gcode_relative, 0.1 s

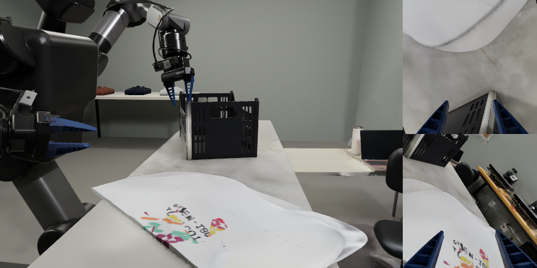R 244 -258 189, 74 66 -15, 55 -46 70, 60. L 373 141 234, 17 -28 -95, -94 25 -24, 49. Camera 590 -854 337, -14 97 -21, 99 15 0

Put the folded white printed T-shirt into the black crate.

T1 G91 G1 X0.0 Y0.0 Z0.0 A0.0 B0.0 C0.0 S60.1
T2 G91 G1 X-7.7 Y-9.4 Z-6.9 A0.0 B0.8 C-1.8 S49.7
